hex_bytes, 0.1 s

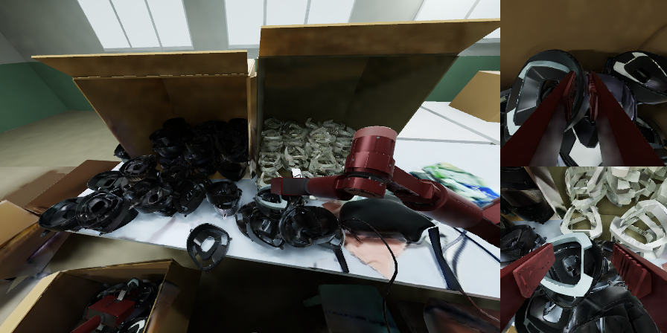R 122 394 328, -16 75 64, 99 15 7, 63. L -654 1017 107, 12 79 60, 98 -2 -18, 12. Base. Camera 1305, -1 67 74, 100 2 0

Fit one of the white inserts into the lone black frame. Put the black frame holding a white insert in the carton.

8008008008008008004E47FA80280E800800800FFF800800800
